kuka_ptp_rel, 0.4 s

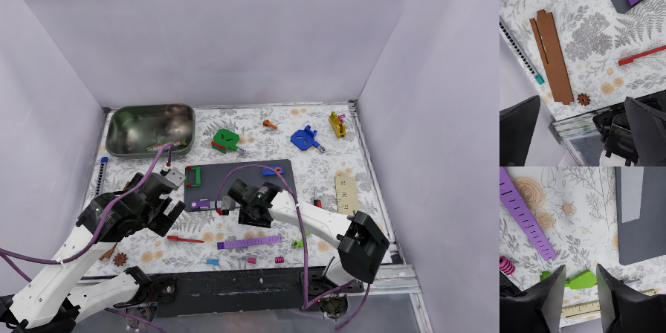R joints 53 92 68 -56 5 -28, 203 -93 97, 19 8 -98, 97 -18 17, 36. L joints -42 64 80 -82 -24 0, 183 232 256, 54 7 -84, -48 -79 -38, 94. Camera -81 -27 966, 48 -3 -88, -4 -100 1

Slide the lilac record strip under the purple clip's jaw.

R: PTP_REL {A1 2.89, A2 0.99, A3 -2.13, A4 0.60, A5 -1.74, A6 -2.17}
